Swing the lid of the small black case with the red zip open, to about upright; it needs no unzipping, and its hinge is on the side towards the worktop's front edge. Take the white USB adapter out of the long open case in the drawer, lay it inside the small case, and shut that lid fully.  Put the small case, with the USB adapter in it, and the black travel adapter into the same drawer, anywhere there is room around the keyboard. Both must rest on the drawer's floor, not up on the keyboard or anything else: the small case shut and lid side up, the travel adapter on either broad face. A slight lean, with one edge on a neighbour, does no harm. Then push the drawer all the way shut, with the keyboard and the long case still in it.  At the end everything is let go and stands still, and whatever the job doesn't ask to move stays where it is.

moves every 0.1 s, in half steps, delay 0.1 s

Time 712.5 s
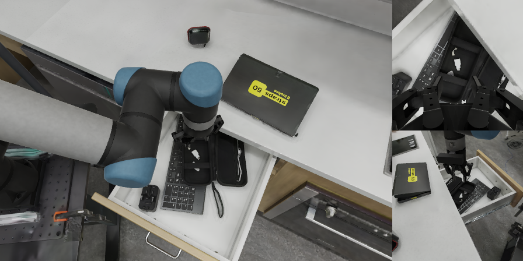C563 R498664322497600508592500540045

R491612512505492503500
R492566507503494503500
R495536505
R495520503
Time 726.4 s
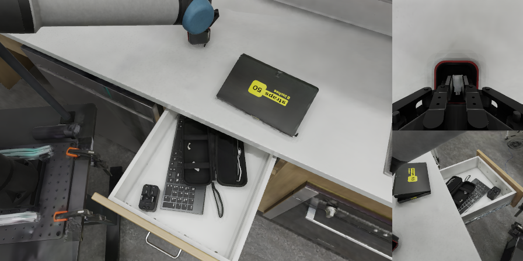C563 R501656423499599514600500509016

R498512500
R498508500500500502514
R498506500500500502514
R498506500500500502514
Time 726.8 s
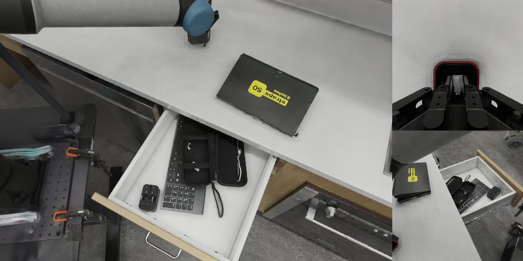C563 R501657423499599514600500509016

R498504500500500500514
R500490498500500500513
R500478498
R500468498
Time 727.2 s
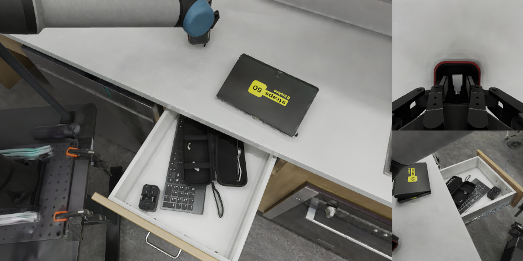C563 R501657423498599514600501509030

R500458500
R502448500
R502444500
R504442501
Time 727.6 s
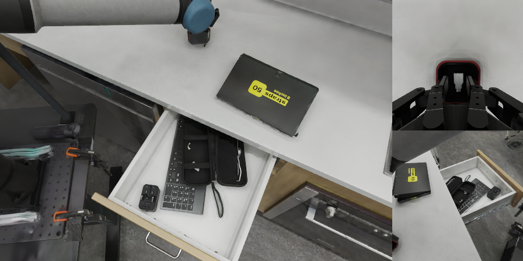C563 R500655423498599514600501509030

R504440501
R503440503
R502440502
R502440502
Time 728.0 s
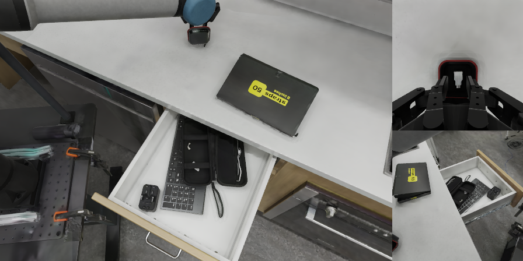C563 R500650423497599513600501509030

R502440502
R502438502
R501438504
R501438504
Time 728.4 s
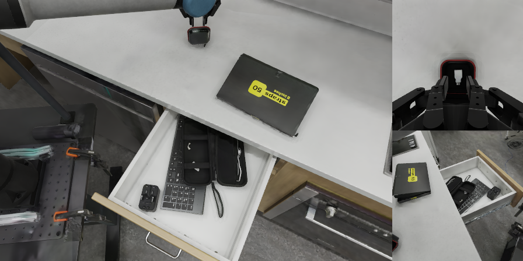C563 R501644423497599513600501509030

R501438504
R500450502
R500460502
R500470502
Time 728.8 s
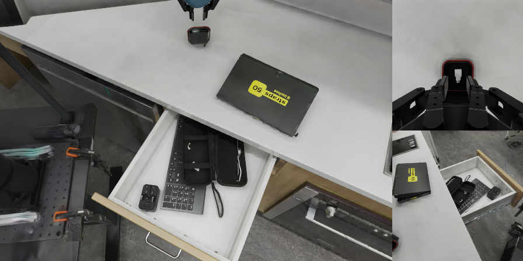C563 R501639424497599514600501509030

R500478500
R500482500
R502482500
R502484500
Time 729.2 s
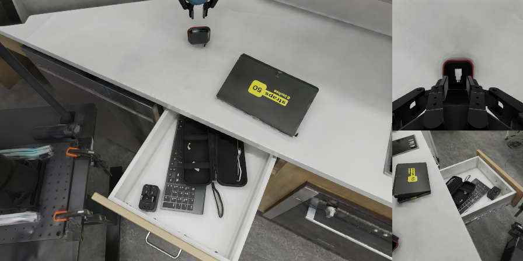C563 R500638424498599514600501509030

R502488500
R500494500
hold
hold
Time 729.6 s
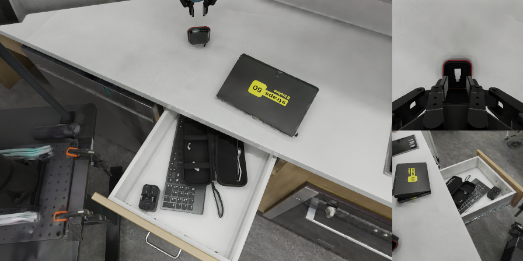C563 R501636424499599514600500509030

hold
R500504500
R500504500
R500504500
R500504500
R500504500
R500504500
R500504500
R501504488
R501504478
R503504466502500500500
R505500458
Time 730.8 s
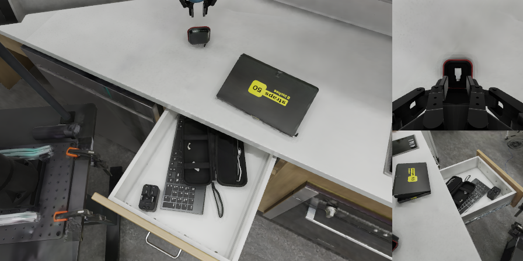C563 R500636423498599514600500509030

R506496452
R507494450504500499500
R507494450
R507494450506500499500
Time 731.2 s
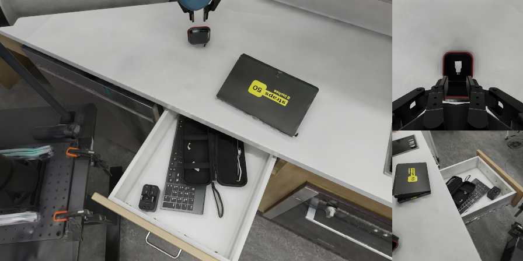C563 R501637418498599515600501509030

R507492448
R507492448
R507492448
R507494448504500501500
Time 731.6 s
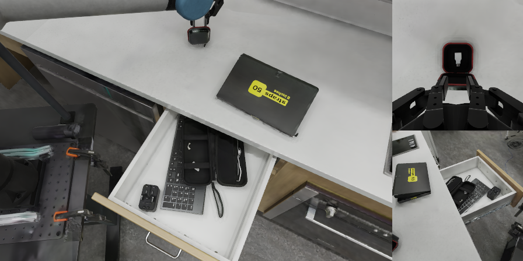C563 R501637412498599516600500509030

R506500452
R506506454506500499500
R503516466
R503526476
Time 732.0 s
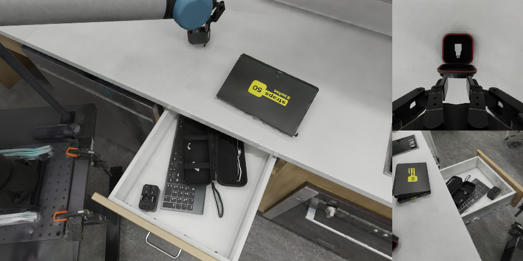C563 R502637407498598518600501509030

R502530490
R501530504
R501520516
R500512529
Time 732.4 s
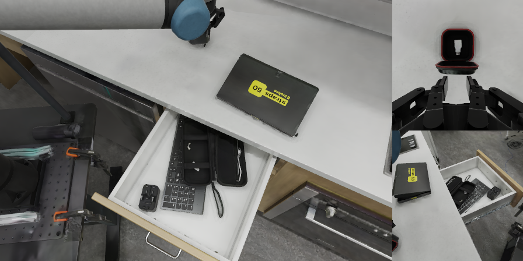C563 R502641405498598519600500509030

R498506536
R497500542
R496500546
R496500548
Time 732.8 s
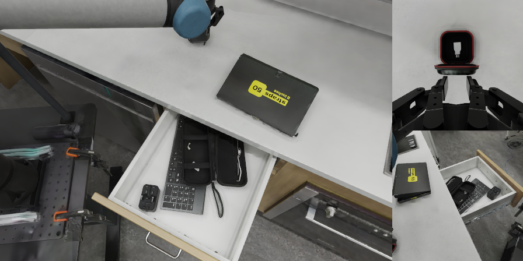C563 R502642409499598519600500509030

R496506548
R498508547
R498514545
R498518545
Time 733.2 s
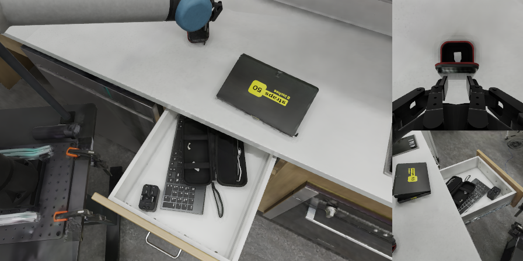C563 R501642415498598520600500509030

R499522541
R498524538
R499520531
R500520527
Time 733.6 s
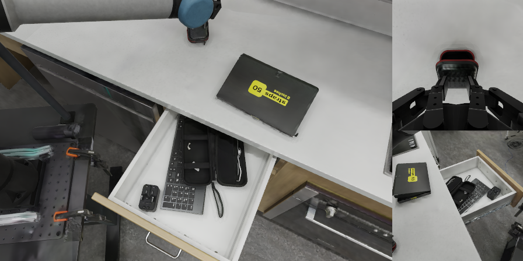C563 R501644420498598519600500509030

R501520523
R501520523
R501516516
R501516516
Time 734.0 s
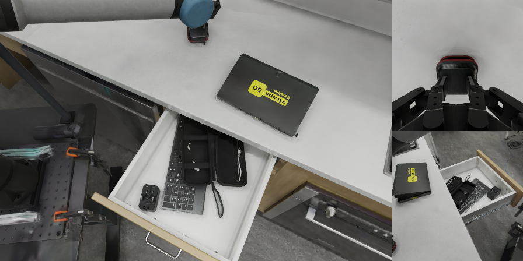C563 R500647423498598519600500509030

R501516515
R501516515
R501516513
R502514511
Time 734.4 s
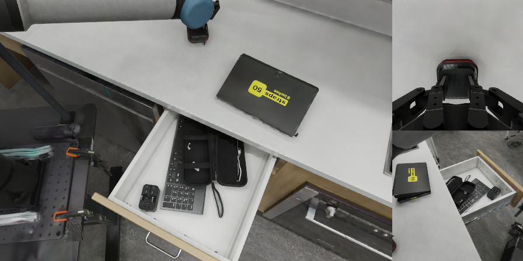C563 R500649424498598519600500509030

R502514509
R503514507
R503512505
R503510505
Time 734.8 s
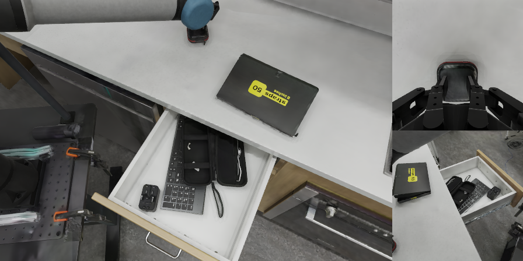C563 R500650425498598519600500509030

R502508502
R502506502
R502504502
R502504500
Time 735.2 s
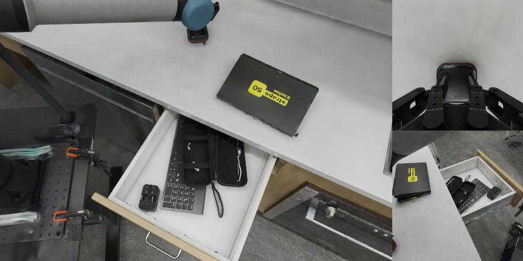C563 R500651426498598520600500509030

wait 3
R500492500
R500482500
R499480496500500502540
R499478494500500502540
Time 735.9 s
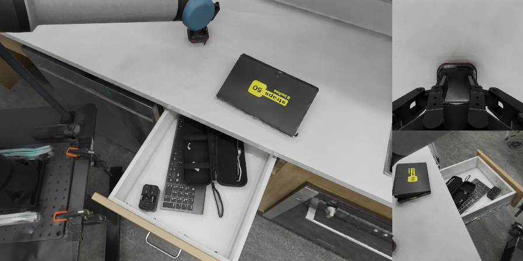C563 R500651426498598519600500509030

R499480494500500500540
R501482494500500500540
R503482497500500498540
R503484497500500498533
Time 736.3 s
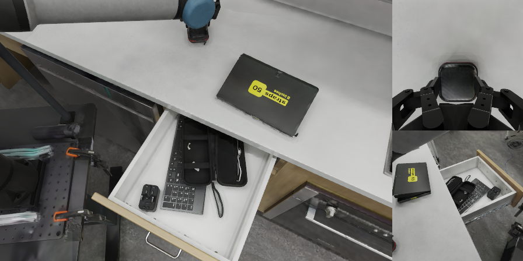C563 R500650426497598519600501509060

R503484497500500498518
R503484497500500498515
R503486497500500498511
R503488497
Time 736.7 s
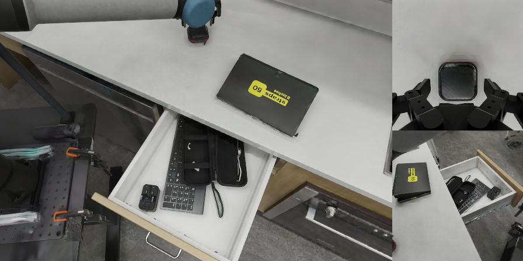C563 R500649426498598519600501509083

R502494498
hold
hold
hold
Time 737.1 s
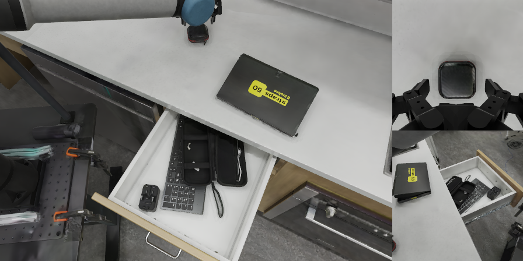C563 R500648425498598519600500509085

hold
R500512502
R499522504502500500500
R499532504
R497542505503500503500
R497548505
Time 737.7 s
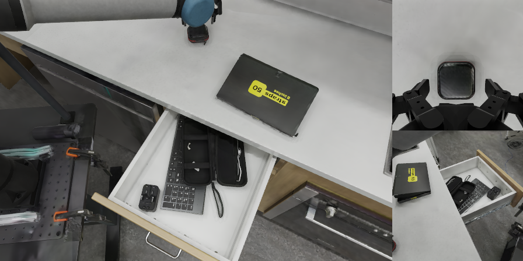C563 R501649426499598520600499509085

R496552507
R496554507
R496556507
R494552507
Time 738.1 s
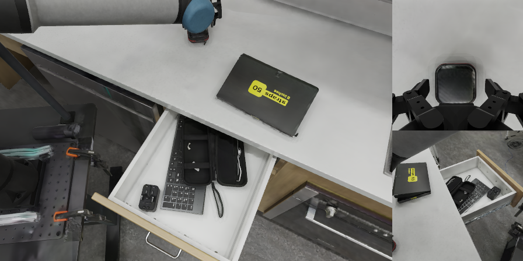C563 R501653426499598521600499509085

R494548507
R492540507
R492534507
R492526507
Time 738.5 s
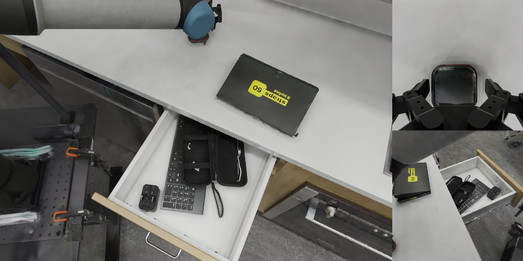C563 R501657427499598521600499509085

R491522504
R491520504
R491518504
R491516504500500502471
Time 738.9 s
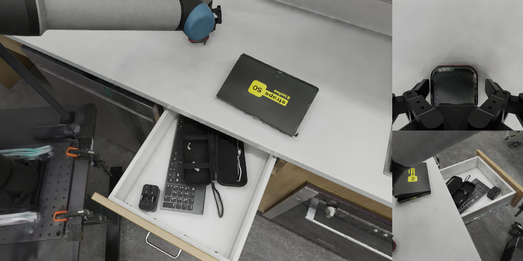C563 R501658427498598521600500509085

R493512503500500500471
R495506503500500500471
R500502502
R500498500500500500479
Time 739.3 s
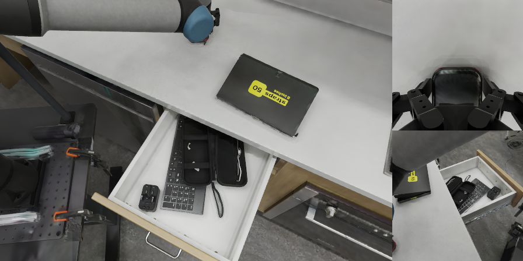C563 R500660427498598521600500509073

R502498498500500500486
R502486498500500500486
R502476498500500500486
R500466498
R502456498
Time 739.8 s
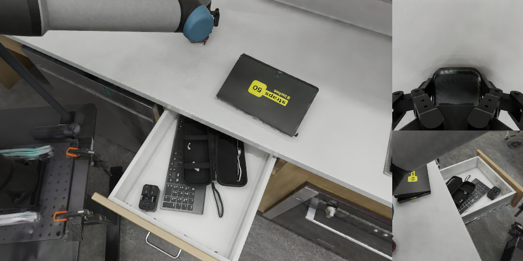C563 R500660427497598521600501509070

R503446497
R503440497
R503438495
R501436494
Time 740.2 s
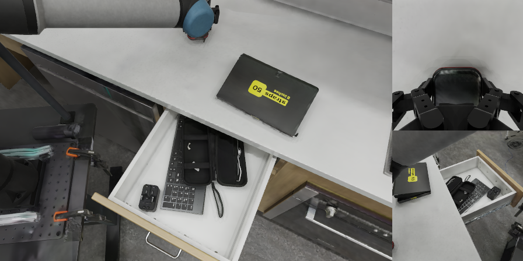C563 R499656427497598520600501509070

R502436492
R504436493
R504434493
R504434491
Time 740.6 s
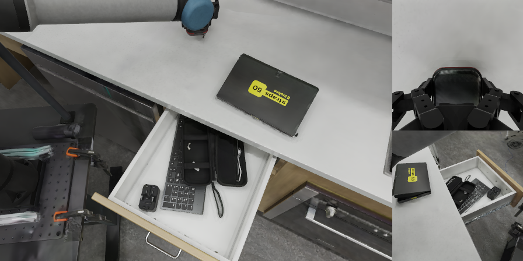C563 R499651427497598520600502509070

R504434491
R504434491
R505436489
R505436489
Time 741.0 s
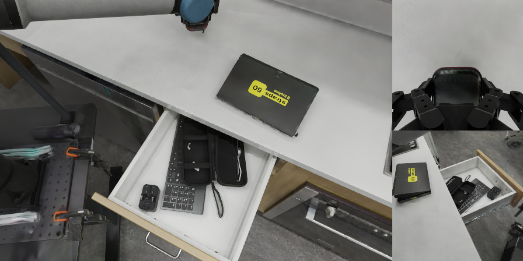C563 R498645426497598520600502509070

R503436488
R503434488
R502434490
R502434490
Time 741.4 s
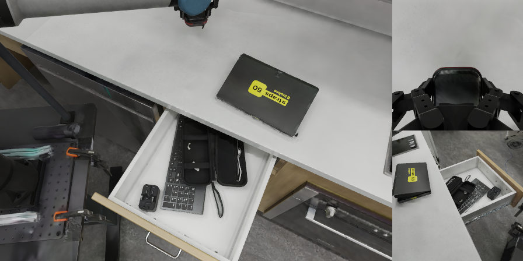C563 R498640425497598520600502509070

R504446491
R506456493
R506468493
R507474495
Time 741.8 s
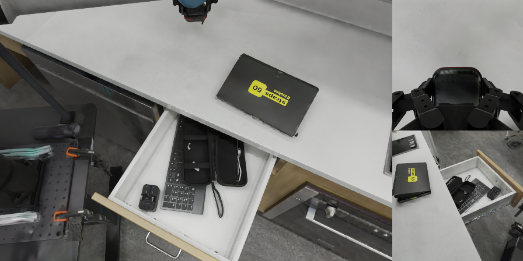C563 R498635425497598520600502509070

R507478495
R507480495
R505482497
R505486497
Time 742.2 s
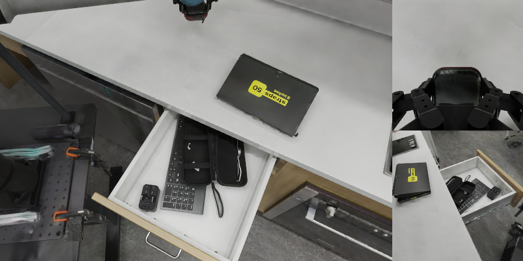C563 R498634424497598520600501509070

R502492498
hold
hold
hold
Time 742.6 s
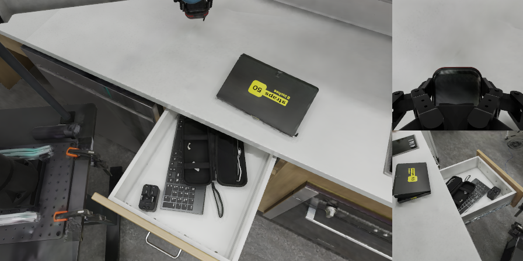C563 R499632424498598521600500509070

R498504502
R498504502
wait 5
R507506487
R532512448500506500490
R568522386500512500490
R605534308500520500490
R631544226500528500490
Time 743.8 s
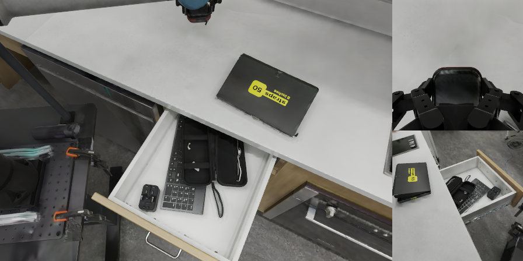C563 R502634418498598521600500507070

R609536264500524500490
R610542209500528500490
R577530279500522500490
R576540218500526500490
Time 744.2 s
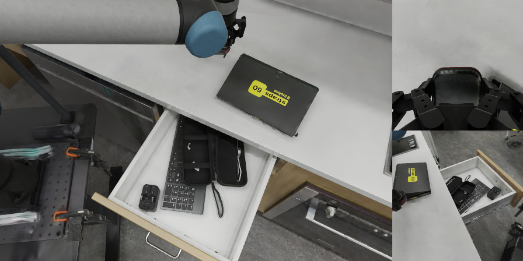C563 R516639389500598521600501496070

R552530280500520498490
R547542209498528498490
R531530273498522498490
R519542207500528500490
